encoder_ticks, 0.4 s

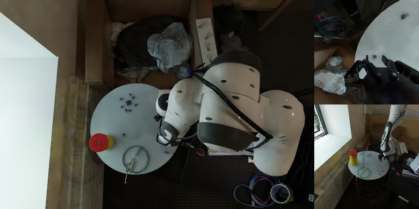R joints -3 33 5 -152 23 185 8, 363 -15 -60, -2 1 -100, 51 86 0, 56. Camera 370 111 1011, 4 -15 -99, -96 -29 0
2019,2426,2101,315,2307,4152,2136,56

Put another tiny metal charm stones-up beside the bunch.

2004,2466,2116,334,2310,4187,2142,56
